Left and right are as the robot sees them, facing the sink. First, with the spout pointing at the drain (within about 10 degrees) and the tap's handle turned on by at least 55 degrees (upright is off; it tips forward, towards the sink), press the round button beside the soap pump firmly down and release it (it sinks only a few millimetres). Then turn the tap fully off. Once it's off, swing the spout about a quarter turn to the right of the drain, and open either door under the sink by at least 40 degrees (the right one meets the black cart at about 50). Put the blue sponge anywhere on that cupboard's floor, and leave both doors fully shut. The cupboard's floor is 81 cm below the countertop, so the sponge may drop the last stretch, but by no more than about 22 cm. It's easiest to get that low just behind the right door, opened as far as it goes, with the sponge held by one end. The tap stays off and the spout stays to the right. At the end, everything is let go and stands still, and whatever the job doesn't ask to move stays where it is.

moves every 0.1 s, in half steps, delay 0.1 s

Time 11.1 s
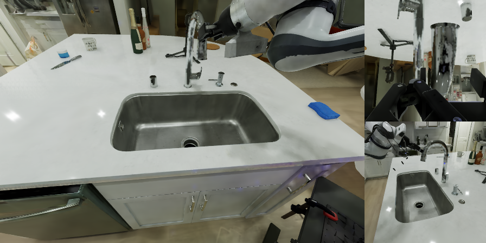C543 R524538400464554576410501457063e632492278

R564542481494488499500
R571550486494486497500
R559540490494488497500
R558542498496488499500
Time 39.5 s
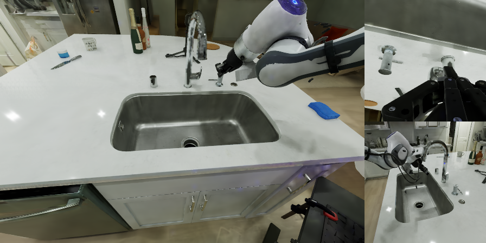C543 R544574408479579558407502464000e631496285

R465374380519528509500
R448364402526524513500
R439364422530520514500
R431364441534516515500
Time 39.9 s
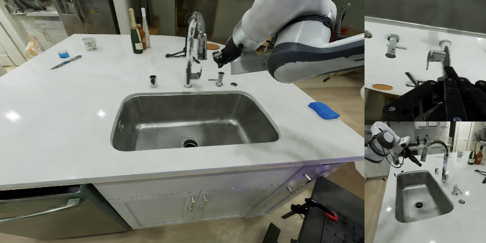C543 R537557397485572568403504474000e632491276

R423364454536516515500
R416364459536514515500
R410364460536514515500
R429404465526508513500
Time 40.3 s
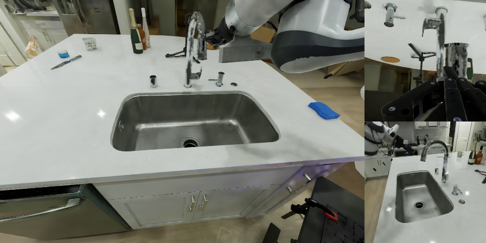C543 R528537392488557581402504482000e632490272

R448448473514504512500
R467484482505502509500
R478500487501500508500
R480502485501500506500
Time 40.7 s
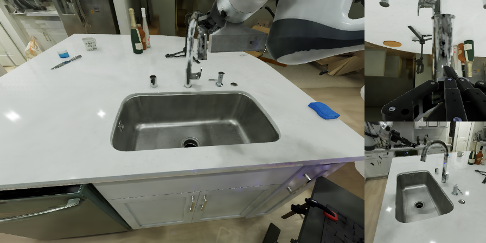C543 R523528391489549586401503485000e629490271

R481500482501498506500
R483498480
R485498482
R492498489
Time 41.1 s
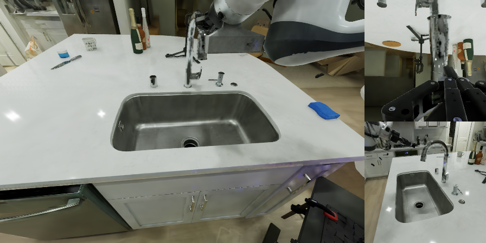C543 R521528390488549587401501486000e629491271

R499498494
hold
R504500499
R504500499
hold
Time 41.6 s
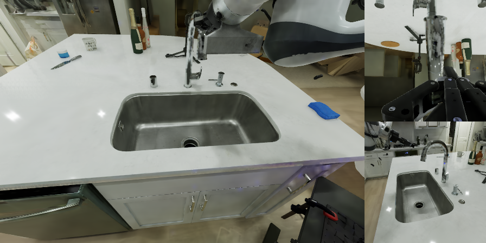C543 R520528389487549587401500485000e629491271

hold
R504500497
R503500495
R503500495
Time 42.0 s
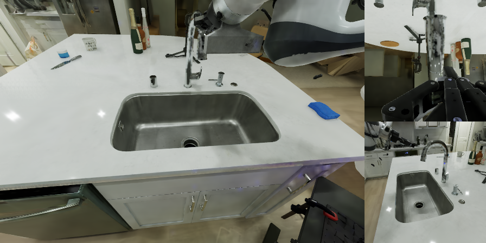C543 R520528389487548587401500485000e629491271

R503502495
R504502497
hold
hold
hold
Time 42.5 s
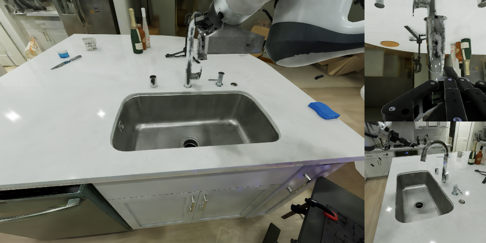C543 R520528388487549586401500485000e629490270

hold
hold
R496498531502500500540
R494496561506500501540
R491496566508500501540
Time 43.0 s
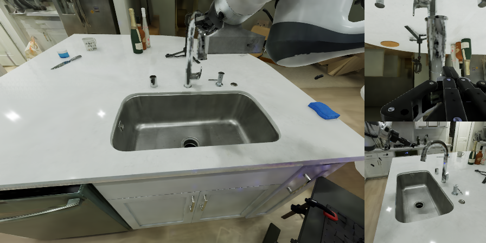C543 R521528390487548587401500485011e629491271

R484496585510500501540
R475496598510500503540
R474496586510502503540
R471496597510502503535
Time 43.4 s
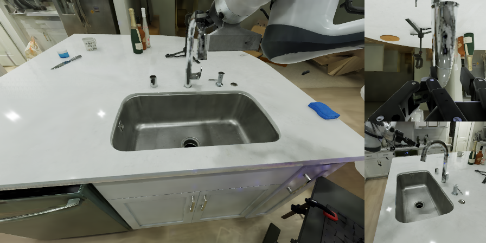C543 R522527398487545589401501485041e627492274

R470496603512500502527
R470494589511500505518
R471494599513500504510
R472494605513500504500
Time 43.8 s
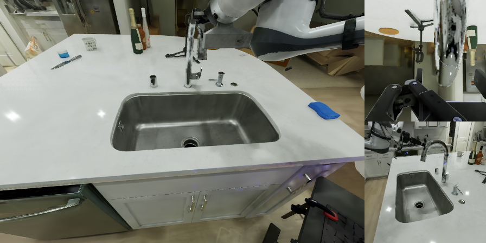C543 R521527409487540590401501485072e622497280

R474494590510500503500
R488498574510502503500
R504500556508502503500
R518500540508504503500
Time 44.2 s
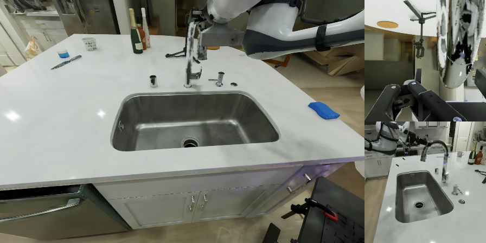C543 R520526419487536592401501485073e619501285

R528500528508504503500
R543500522513508504500
R562504522517514504500
R591504528523522503500
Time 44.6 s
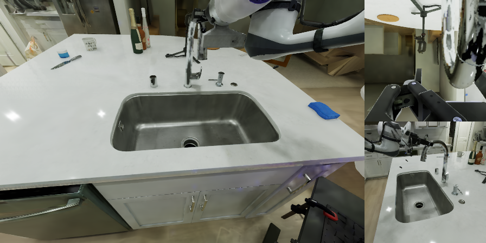C543 R523526422487531594401501486073e619501286

R614502537527528502500
R604502534520526501500
R605502544522528501500
R606500552526530500500
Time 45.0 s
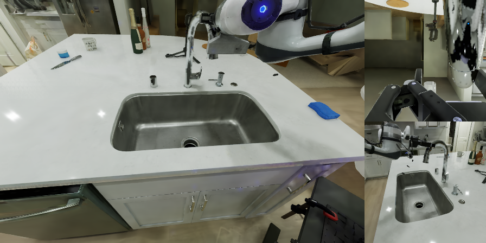C543 R532526425493519598400501492073e620500284

R589502548522526501500
R500500500500500500500
R500500500
R491500495
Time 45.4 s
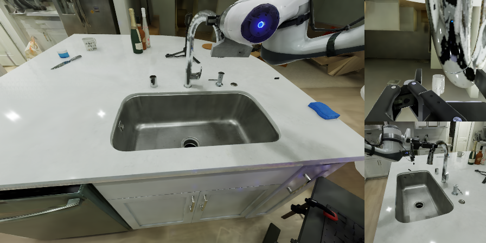C543 R537526427497514599400501496073e621499283

R496500499
hold
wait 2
R504502501498506500500
R511502505500510500500
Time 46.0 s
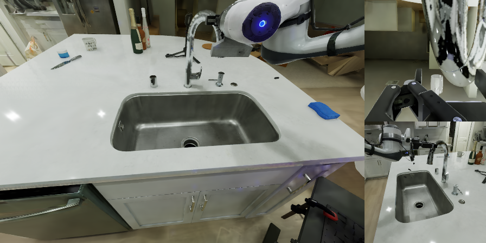C543 R537526427496514599400501496073e621499283

R517500510500512500500
R524500513502514500500
R529502520504514499500
R540500529508516499500
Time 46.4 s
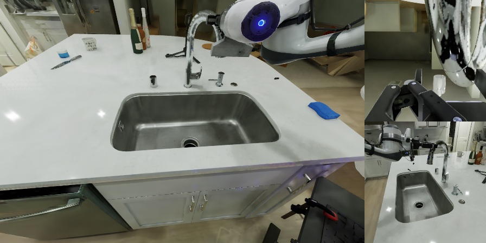C543 R538526427498514599400500498073e621499283

R554500543512520498500
R566500555516522500500
R570502567516524500500
R567502576512524500500
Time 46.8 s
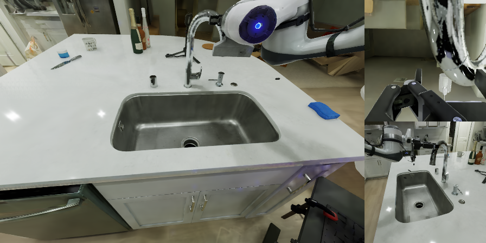C543 R543526430503511599400501503073e620499284

R558502581510522501500
R550502586508520501500
R543502591506516501500
R535502594504512501500
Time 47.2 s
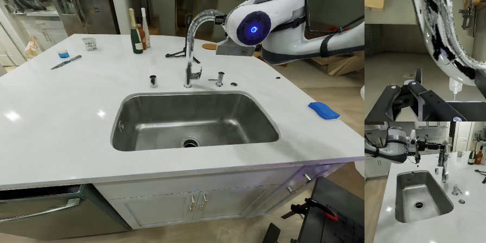C543 R550525437510508599401501510073e619502287

R525502577504510501500
R516502572504506499500
R509504567
R505504564
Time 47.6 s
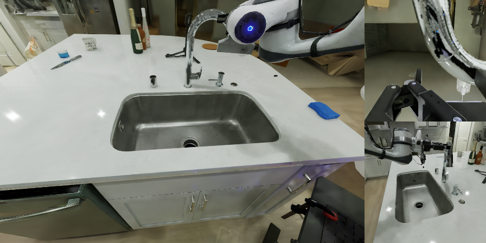C543 R554525445514507599401500514073e618505292

R502504560
R499504555
R499504551
R496504547
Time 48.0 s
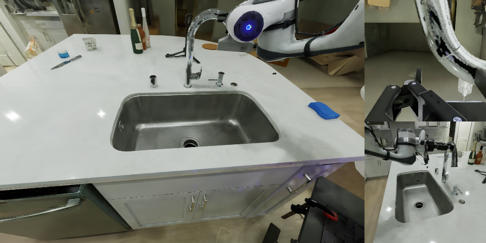C543 R556525450514507599401500514073e617509295

R494504545
R494504545
R493504539
R493504533
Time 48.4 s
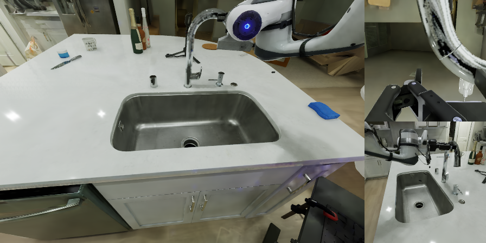C543 R556525453515507599401501515073e616511297

R492504527
R491504523
R493504519
R492504513
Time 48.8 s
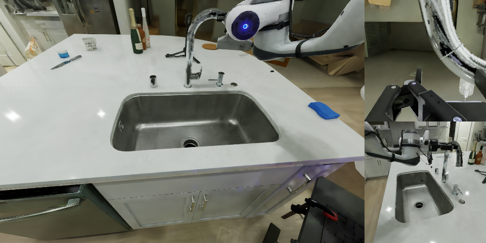C543 R556526456515506599401501515073e616513299

R493500507
R494498503
R496494499
R497494496
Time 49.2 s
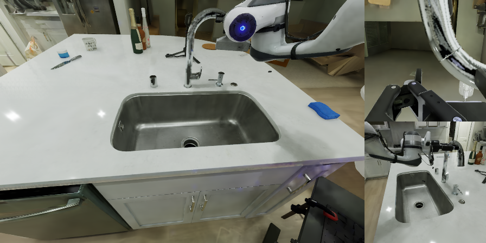C543 R555527458515506599401501515073e615516301

R497494494
R499494494
R501494494
R501496496
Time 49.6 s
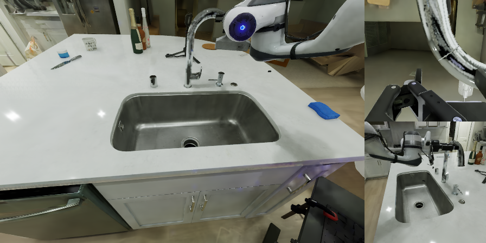C543 R555526458515506599401501515073e615516301

R501498496
R501498496
R501498496
R497502490498500500500e501492492
R480514472492498503500e498484482
R454534444485496506500e494474469
R427560407475492508500e491458449
R405584366467488509500e492442428
R395606325457486510500e498428409
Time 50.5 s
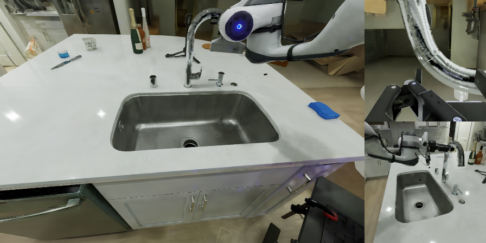C543 R546531452511513599401498511073e613514298

R395626284449486511500e508418394
R440594331461490507500e514430415
R453604307458490506500e528426409
R467622274452490503500e539422404
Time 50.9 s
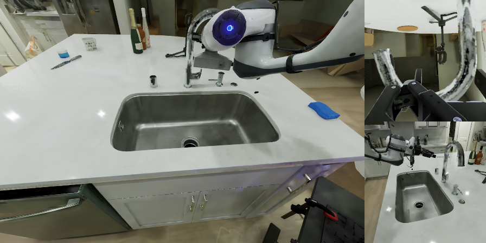C543 R526546426500533594400494502073e611507287

R487600320460494502500e538436422
R485616274454490500500e546434413
R498628238447490499500e560432409
R516602292457492498500e555444428
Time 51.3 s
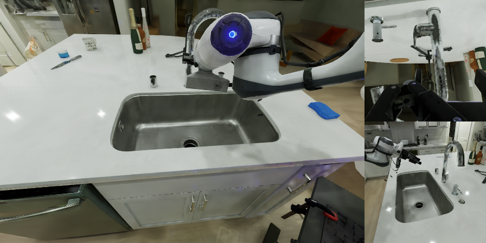C543 R516563396493553585400492497073e613500277

R527612256453490494500e568442426
R548622233449488493500e581442428
R552596293461492493500e569454446
R566602265458490492500e579456447
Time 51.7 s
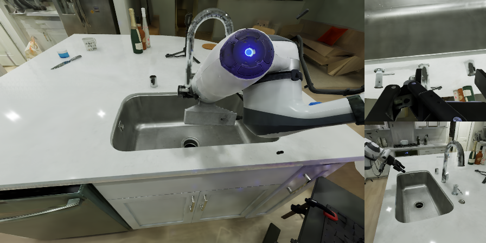C543 R513580360488571569401492492073e619494267

R587606252454490488500e588458453
R581582311464494491500e574466466
R593582299462492489500e581468471
R606580304462492487500e584472476
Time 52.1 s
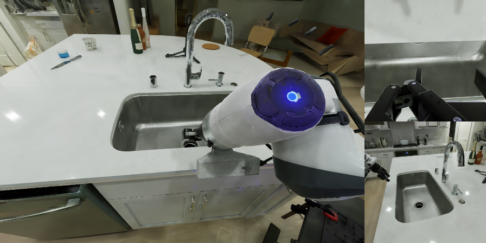C543 R518595327488584553401494487073e627489260

R617582296462492485500e586474482
R617574310466492485500e583478486
R606556346472494488500e574482492
R585534399481498491500e561488500
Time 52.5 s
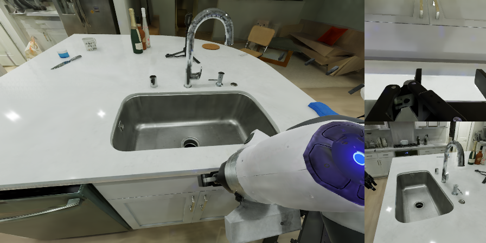C543 R530608297492593537402499482073e635486256

R560516451487500496500e545492504
R540502484492502497500
R528498498496504499500
R520498501
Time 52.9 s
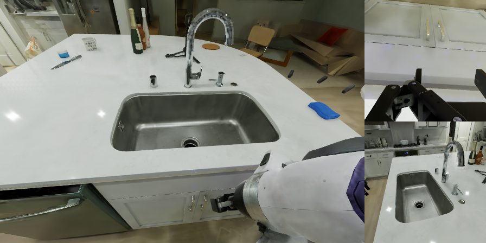C543 R537611288494595531402500480073e639485256

R518498501
R518500501
R516498500
R512498498
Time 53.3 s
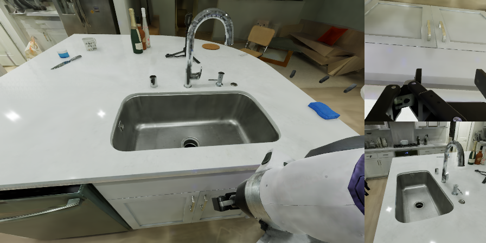C543 R538611288494595531402500480073e640485256

R508496499
R504498499
hold
hold
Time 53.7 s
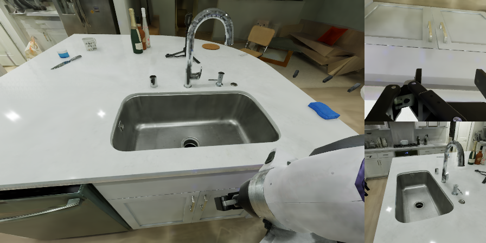C543 R539611288494595530402500481073e642485256

hold
hold
hold
R495530509502502500466
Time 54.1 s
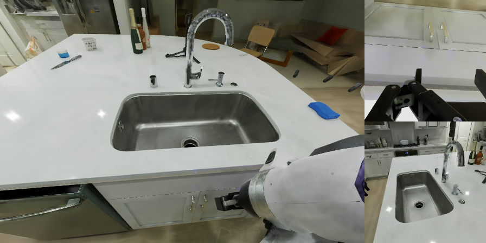C543 R540611288494595530402500481073e642485256

R494558517502502502466
R491584525504502501468
R488604532504502501477
R485612536506502501486
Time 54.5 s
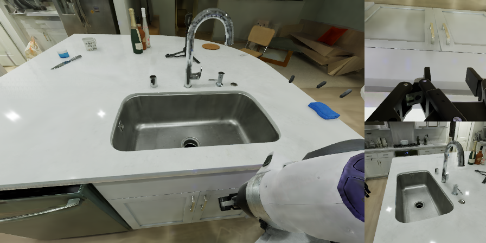C543 R540618289495595530401501483043e636486256

R483614539508500503500
R481612541508500503500
R479612541508498503500
R476610542508498503500
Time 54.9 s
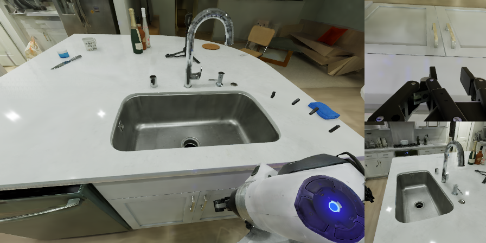C543 R541631292496595532401501485038e625489256

R476610542506498503500
R476612542506498503500
R477614540506498503500
R477616540506498501500
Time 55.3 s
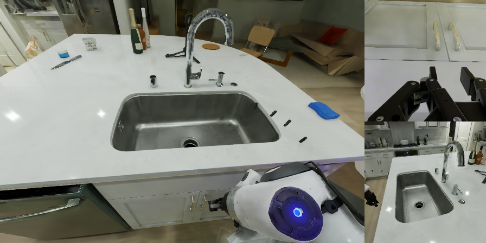C543 R540644297496594534401501487038e612496255

R479616537506498501500
R477616536506498501500
R478618533506498503500
R480620533506496503500
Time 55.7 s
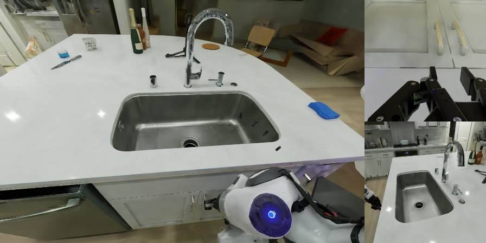C543 R539658302497593536401501489038e599506253

R482620531506496501500
R482622531506496501500
R482622531504496501500
R484614529504496501500
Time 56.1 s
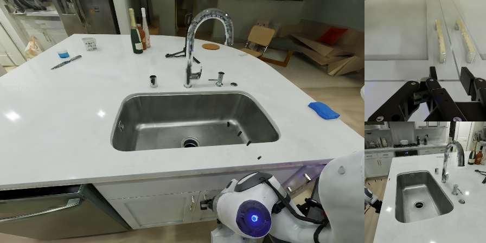C543 R538672306497592539400501490038e588518251

R487606526
R489596524
R491584519
R494568515
